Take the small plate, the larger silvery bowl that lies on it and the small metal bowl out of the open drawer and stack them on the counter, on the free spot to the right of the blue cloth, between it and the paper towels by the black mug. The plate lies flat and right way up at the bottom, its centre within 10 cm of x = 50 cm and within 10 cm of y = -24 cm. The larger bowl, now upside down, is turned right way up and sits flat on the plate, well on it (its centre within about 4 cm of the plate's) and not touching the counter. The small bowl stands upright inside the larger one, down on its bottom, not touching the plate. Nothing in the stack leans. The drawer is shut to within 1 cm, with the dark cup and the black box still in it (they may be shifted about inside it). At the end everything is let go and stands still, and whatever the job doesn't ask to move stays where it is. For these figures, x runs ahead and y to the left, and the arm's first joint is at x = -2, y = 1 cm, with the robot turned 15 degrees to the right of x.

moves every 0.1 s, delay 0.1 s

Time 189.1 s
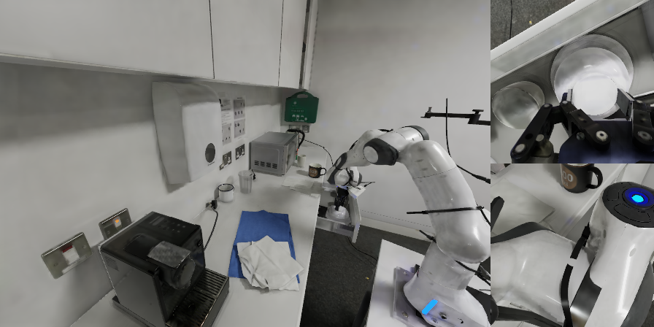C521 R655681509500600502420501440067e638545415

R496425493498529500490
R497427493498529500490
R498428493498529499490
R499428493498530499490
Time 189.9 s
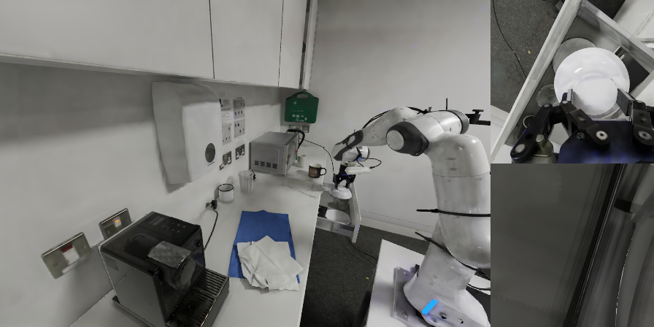C521 R651643507498600502400498492067e644529397

R465462493498528497490
R461471493498527496490
R468479494498522496490
R469481495499521496490
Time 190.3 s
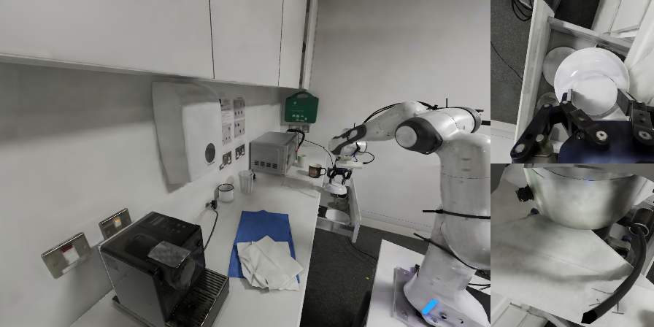C521 R638634504496600501402496518067e645526391

R469481495499522496490
R472481496499521496490
R469480494499521496490
R467479493499523496490
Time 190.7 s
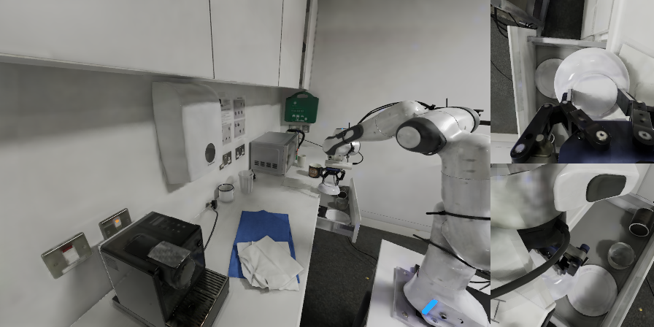C521 R627634501496600501407496537067e643526389

R472480494499520496490
R471480490499522496490
R470481487499524496490
R477482488499520496490
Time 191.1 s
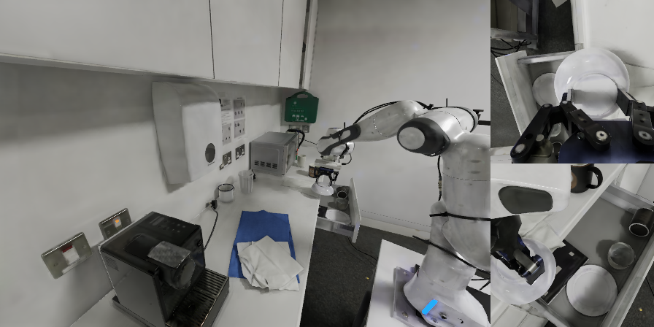C521 R615632497496600500416497555067e641525387

R478484482499521496490
R479486476499523496490
R485487478499520496490
R485489472500520497490
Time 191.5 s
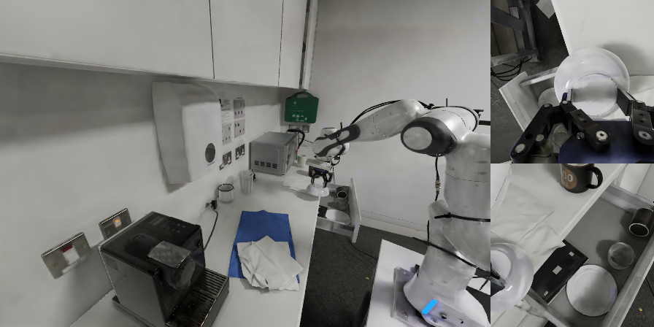C521 R606631492498600500429498570067e640525384

R486490468500522497490
R489490471501520498490
R488490468501521499490
R487491466502522499490
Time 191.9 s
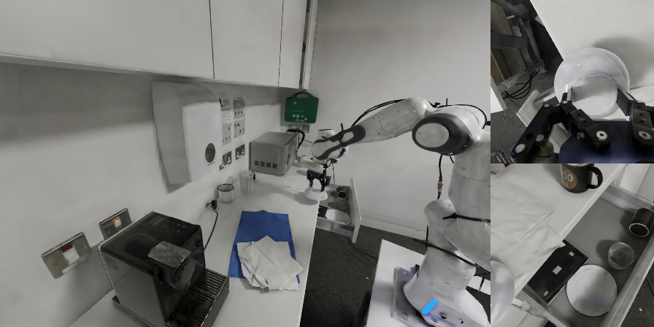C521 R599632482500600498443501582067e644522380

R490491470502520499490
R487491467502521500490
R485492466502522500490
R487491470502520500490
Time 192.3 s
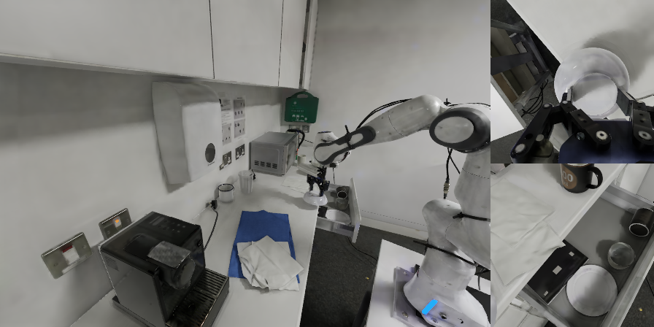C521 R595633471500600498460502591067e650520377

R485491469502521500490
R484491467502523500490
R486491472503521500490
R485492471503521500490
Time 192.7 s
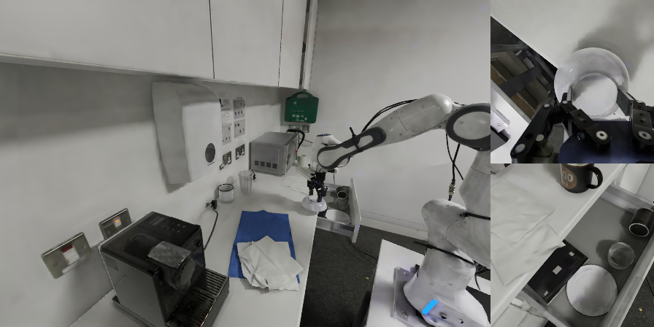C521 R589634460500600498478502598067e656519375

R484492469503523499490
R487492474503521499490
R485493473503521499490
R486493474503521500490
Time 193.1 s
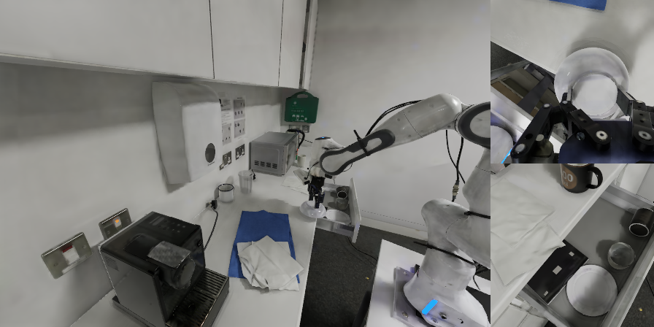C521 R584635448500600498497502600067e660518374

R487494477503520500490
R492492486503515500490
R494495492503513499490
R495497496503513499490
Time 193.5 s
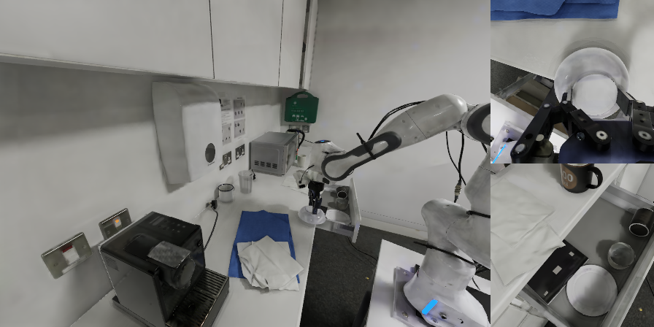C521 R579637439500600497512503599067e662518372

R495499497503512499490
R495500498503511499490
R495499499503510499490
R495498501503509499490
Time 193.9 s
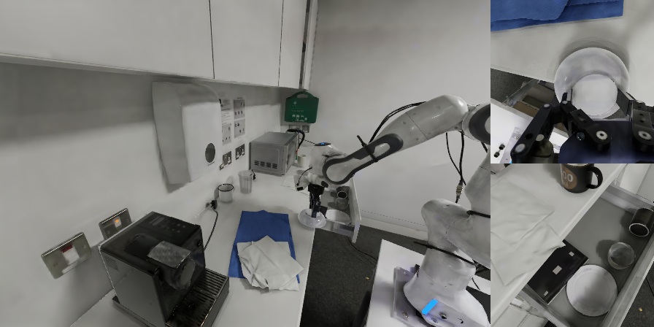C521 R578639436500600497521503598067e662518372

R494498502503508499490
R494498502503508499490
R494498502503508499490
R495497504503507499490
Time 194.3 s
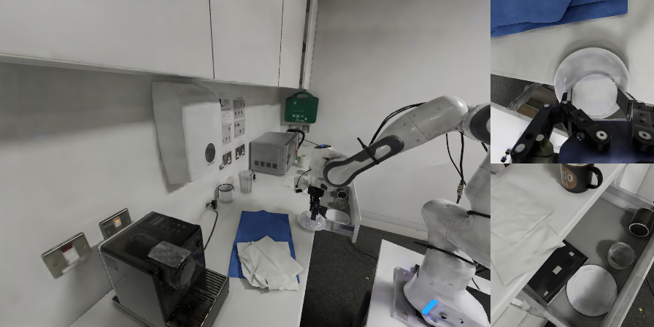C521 R578640433499600498526502597067e662518372

R496495507503505499490e493500495
R496494509503504499490e494500496
R497494510502504499490
R497495511502505500490
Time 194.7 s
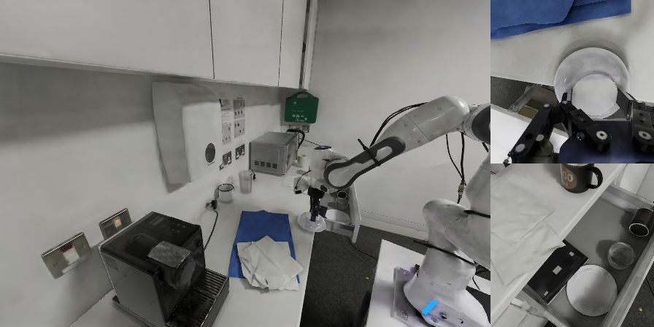C521 R577641432500600499527501596067e661518371

R497495511501505500490
R497495510501504499490
R496496507
R496497505
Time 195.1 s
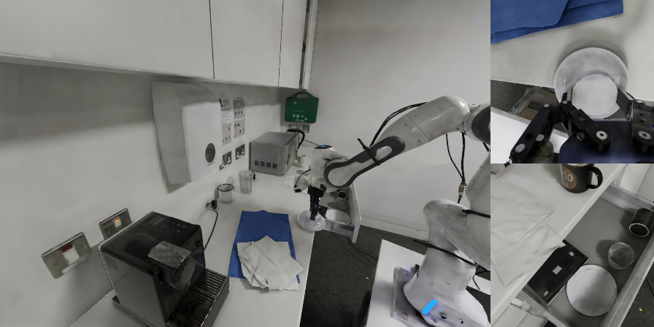C521 R577640434499600500530501595067e661518371

R498499502
hold
R502500499
R502499499
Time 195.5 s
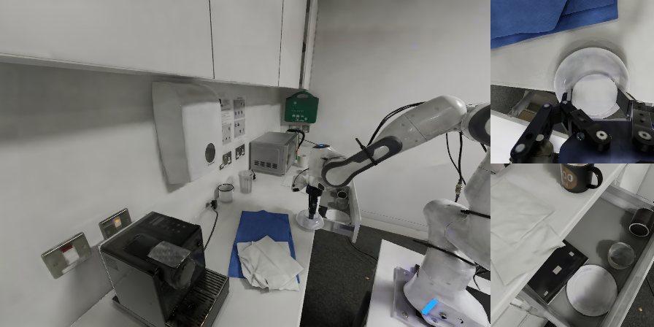C521 R576640435500600500531500595067e659518371

R501499499
R501499499
hold
hold
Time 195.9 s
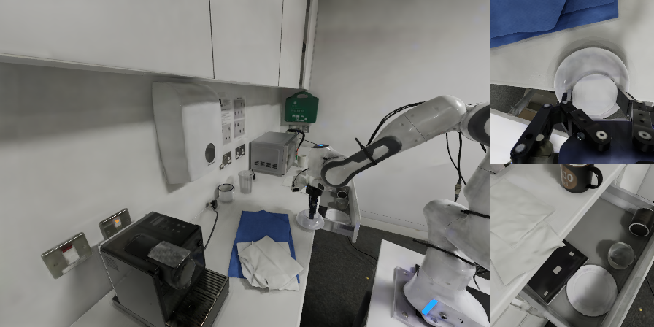C521 R576639435501600500532500595067e659518371

R500502499
R500505499
R499508500
R499510500
R499511500
R498511501
R497509501
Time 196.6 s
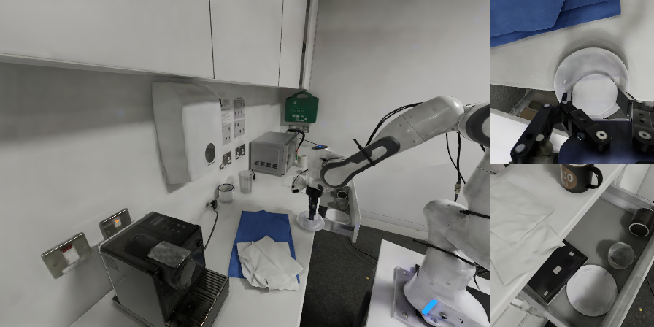C521 R577641434502600499532501595067e658518371

R497507502501498502490
R497505501501498502490
R497504501501498502490
R497504501501498502517
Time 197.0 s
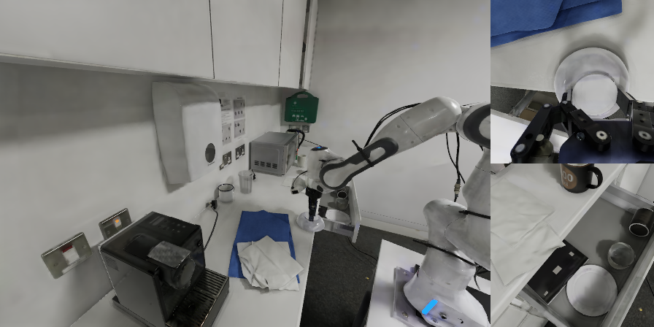C521 R577642434502600499533501594067e657518371

R497504501501498502517
R498504501501498502517
R500504499501498501512
R501504498
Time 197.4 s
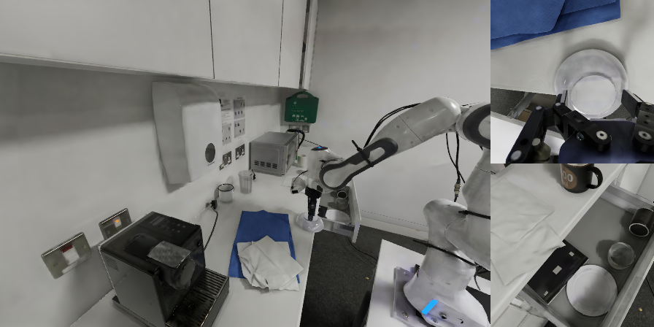C521 R575642435500600500532500595082e657518371

R502503498
R502502499
hold
hold
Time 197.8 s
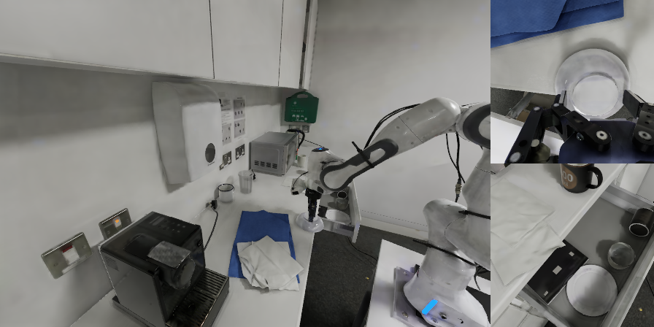C521 R576643434500600500531500595084e657518371

hold
hold
hold
hold
hold
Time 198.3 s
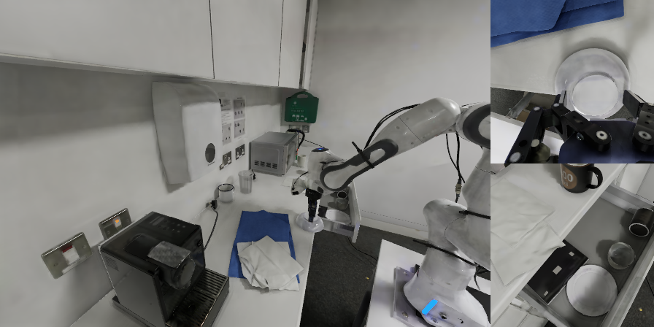C521 R576643435500600500531500595084e657518371

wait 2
R509486507499501501500
R518474513498501501500
R529475521496502502487
R538479525495502502487
R543486527494502502489
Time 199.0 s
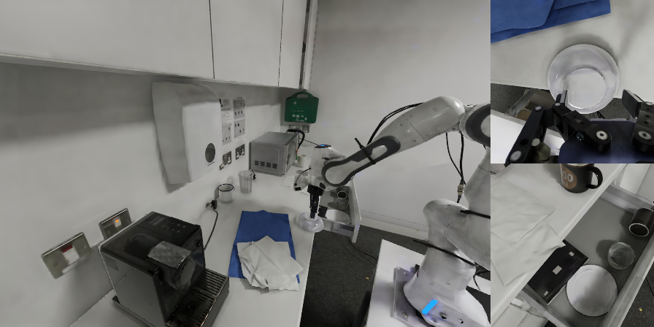C521 R580640439499600499532502595077e660518372

R534492519495502501500
R533496516494502501491
R532497515494502501491
R536498518493502502493
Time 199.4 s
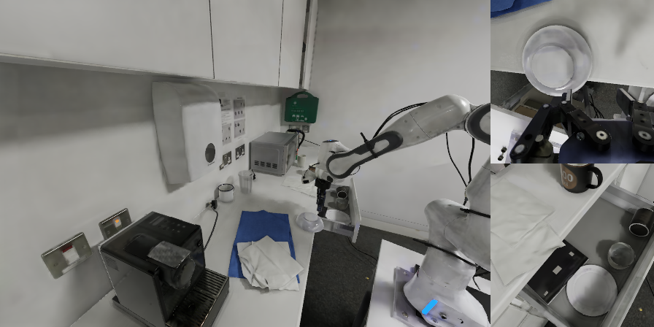C521 R591638447497600496534505594065e665518372

R529497515493502502500e501500499
R530496516493503502491e498500500
R530496519493503502491
R532497523493503502493
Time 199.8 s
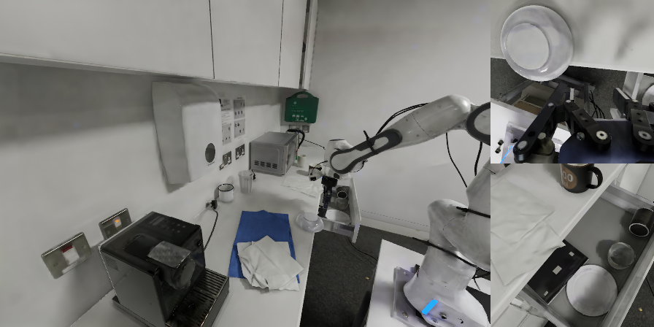C521 R602639453495599491535510593056e667518373

R525497519494502501500
R526498521494502501492
R528499523493502501492
R532500527492503501493
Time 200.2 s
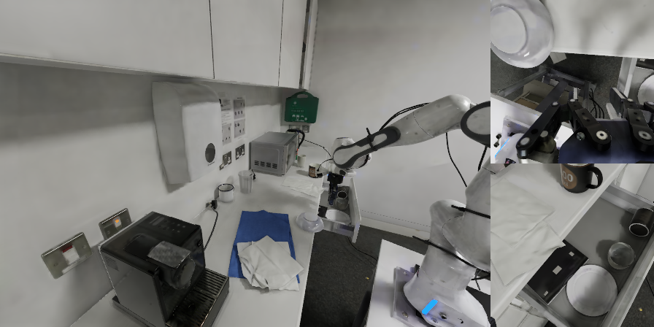C521 R612638459492599487537515592048e667518374

R527500524493502501500
R528500525494502500491
R528501526493502500491
R532501528493503501491
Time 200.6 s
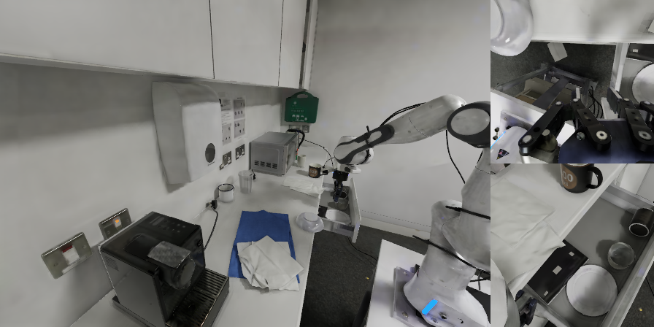C521 R622639466490598483538519590040e663519377

R525501524494502501500
R526504525494502501492
R526508526493502501492
R529511529492502501494
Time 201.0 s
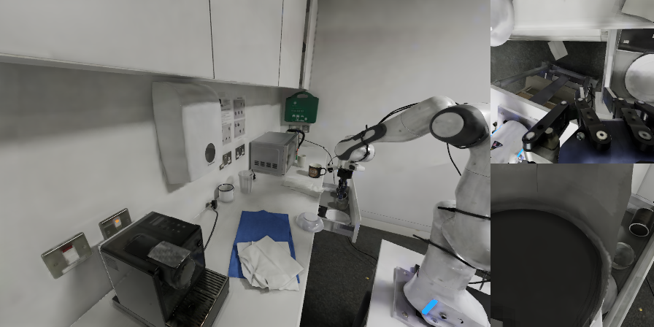C521 R631640472488597480539524589030e658520381

R530517532492503501500
R530522534492503500500
R528526534492502500500
R524531533492502501500
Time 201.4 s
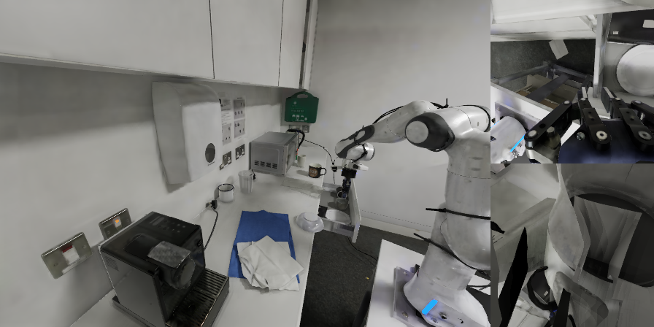C521 R641644480485596475542529586027e649524390

R520535532492501501500
R518538531492501502500
R511531524493501502500
R510532524493501502500
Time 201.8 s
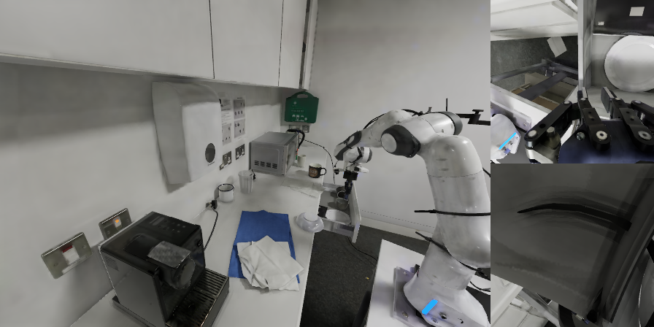C521 R650652488484595472543532584027e642533402

R509533524493502503500
R511536527493502504500
R509532522494502504500
R508536522494501504500
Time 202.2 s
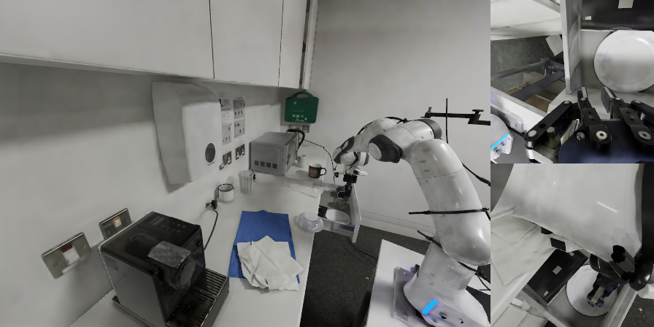C521 R655660494484594468544535582027e640541412

R505539522494501504500
R504543524494502504500
R502536519495502504500
R500539518495501504500
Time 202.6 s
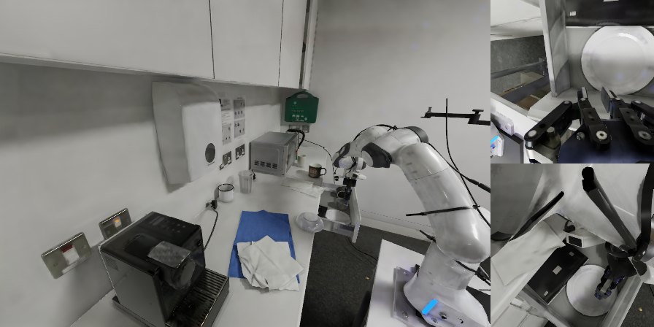C521 R659670500483593466545538581027e640550421

R497539516496501504500
R494538515496501504500
R494536513497501504500
R494532512497501504500
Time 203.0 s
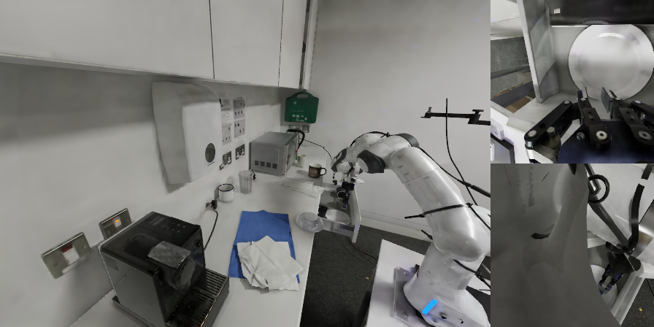C521 R661679504483592465545539581027e641559427

R494527510497501504500
R494523510498501504500
R494520508498502505500
R494518507498502505500
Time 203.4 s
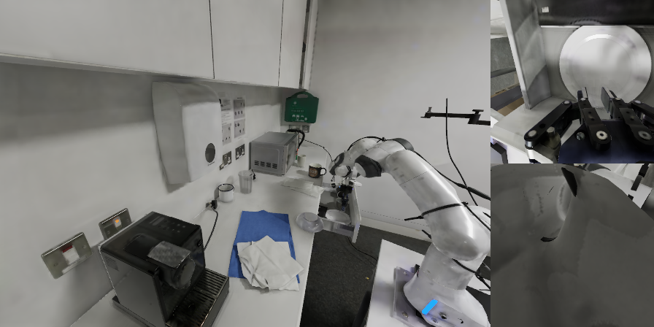C521 R661685506484592464544539581027e641564430

R494518506498502505500
R493517505498502505500
R493518505498502505500
R493515504498502505500
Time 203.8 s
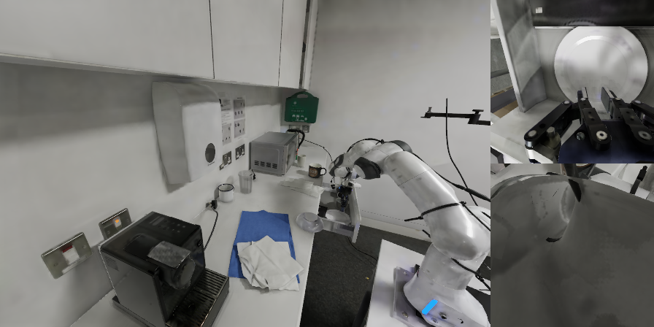C521 R661688508484592464544539581027e642567432

R493513503498502504500
R493511502498502504500
R493509501498502504500
R493508501498502505500
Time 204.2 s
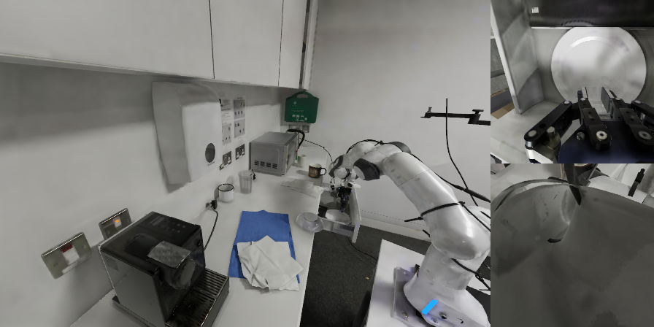C521 R661690508484592464544539581027e643568433

R493508501498502505500
R495507500498502504500
R497505499498502503500
R498502499
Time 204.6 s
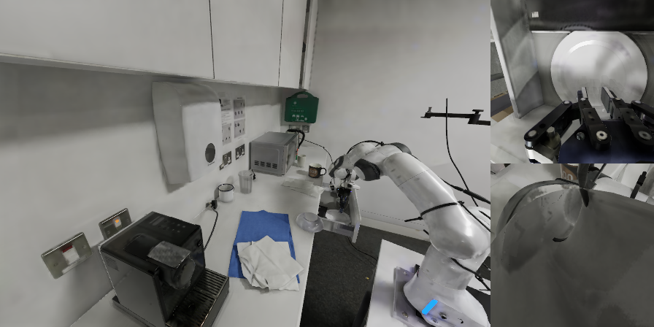C521 R660692509480591464544541580027e644570434

R498500500
R498498500
R498498500
hold
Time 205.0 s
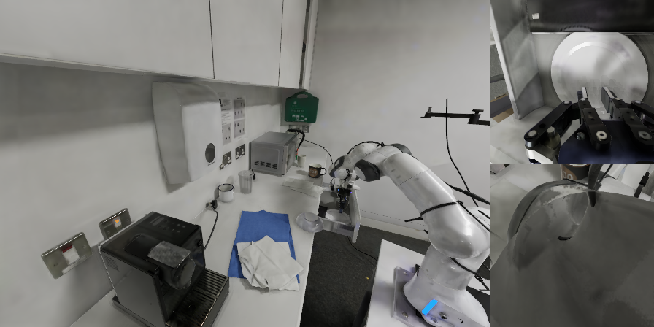C521 R660692509479590463544543579027e645571434

hold
hold
hold
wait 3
R502500505
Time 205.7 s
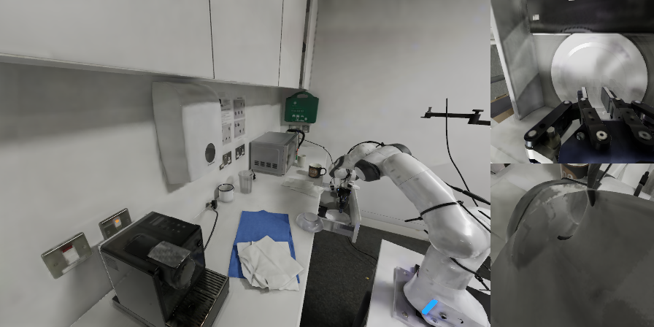C521 R660692509479590463544543579027e645571434

R504500512
R506500519
R509501524
R511503527
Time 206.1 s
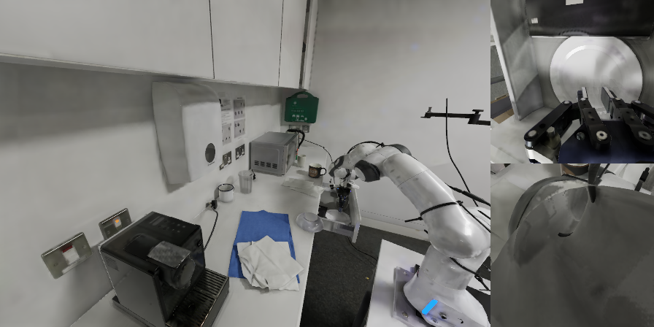C521 R660691511479591463544543579027e646572435

R512504527
R512505528
R511506528
R509506522
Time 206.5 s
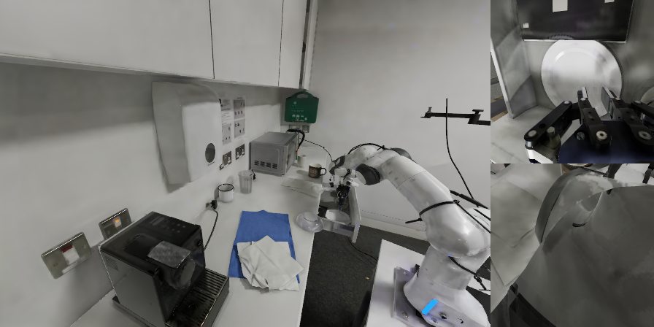C521 R662690518478590463545543579027e650577438

R509507520
R508506519
R508506518
R508505514
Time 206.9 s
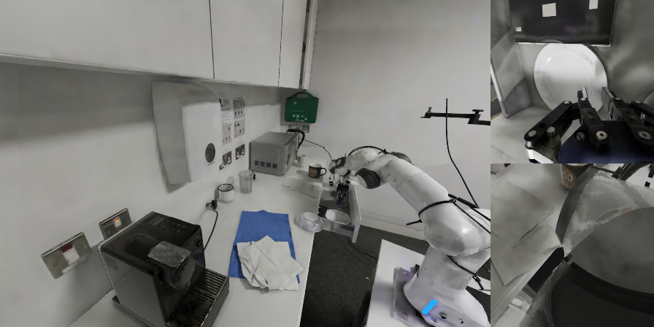C521 R663691523478590463545543578027e654583440

R509506513
R509506512
R509506512
R509506512
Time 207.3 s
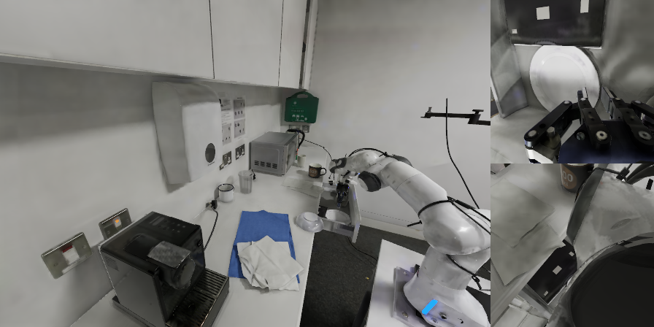C521 R664691525477590463544543578027e657588441

R510506512
R509506509
R508506507
R506505504500498498500
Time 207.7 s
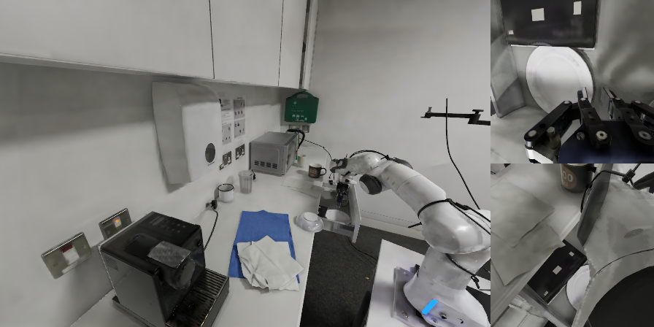C521 R665692528477590463544543578027e660592441

R505504503500498498500
R505503502
R505503502
R505502502
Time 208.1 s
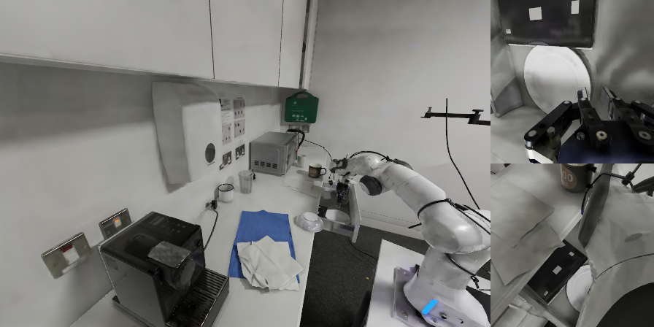C521 R666693528478590463544543579027e661593442

R504502501
R502502501
hold
hold
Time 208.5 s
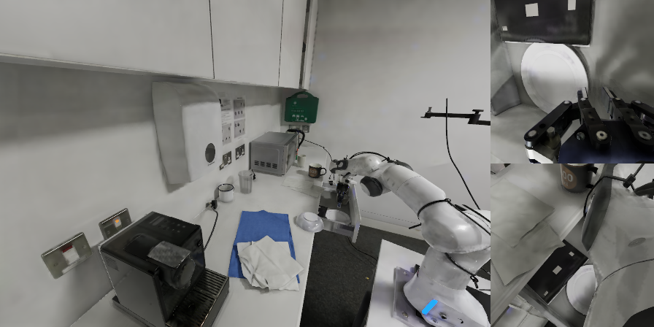C521 R667693529479590463544543579027e662595442

hold
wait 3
R498502495
R496506491501500499500
R494509488
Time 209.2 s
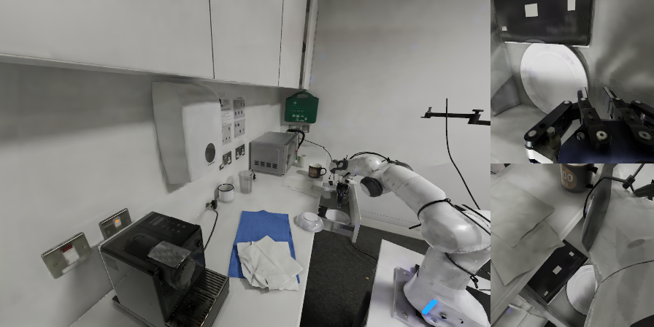C521 R667694529479590463544543579027e662595442

R493509486
R494506486
R497501488
R497498485
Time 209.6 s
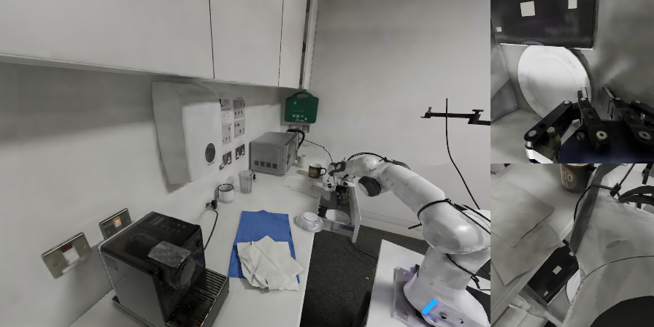C521 R664697527481591462545542579027e659593441

R496498481
R494498477
R492498474
R492498472
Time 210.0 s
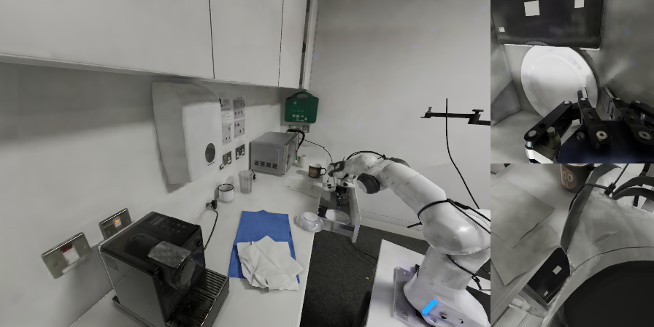C521 R663697524481591463545542579027e655589441

R492498471
R493498471500499502500
R493498470
R495499473
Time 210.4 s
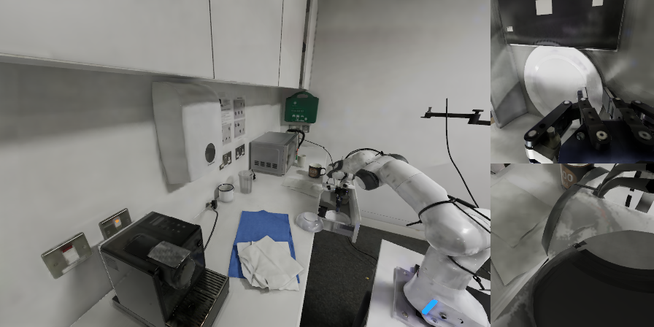C521 R660697519481590462545543579027e651584439

R496499476
R496499477
R496499478
R496499478
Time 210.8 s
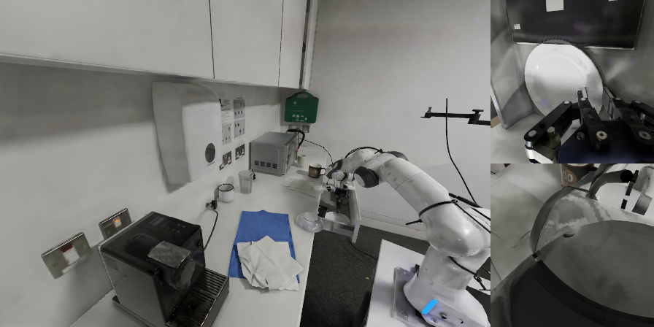C521 R659697515481590461545543578027e649580438

R496499479
R497496481
R498494483
R498485484
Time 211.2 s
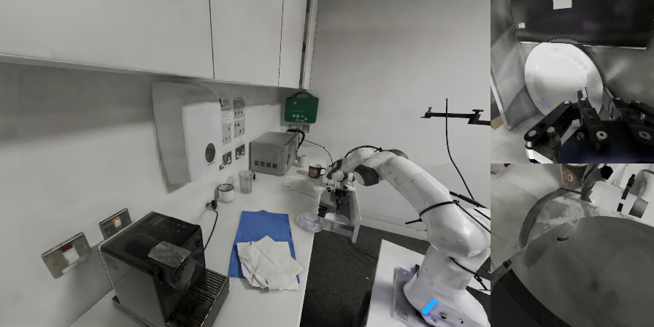C521 R658697513481590461545543579027e647577437

R498477483
R497469482
R496464480
R496461477
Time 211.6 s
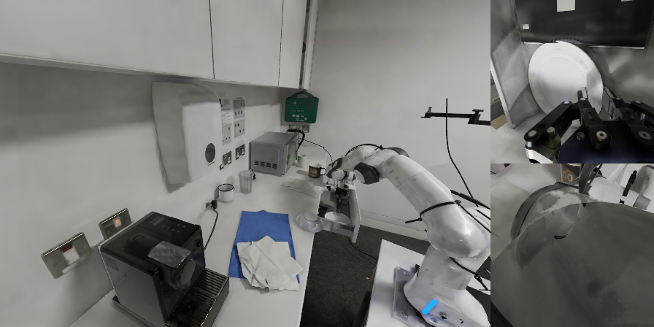C521 R657694513481591463545542579027e646574436

R496459475
R495460471496499504500
R493461467493500505500
R495471470494500505500
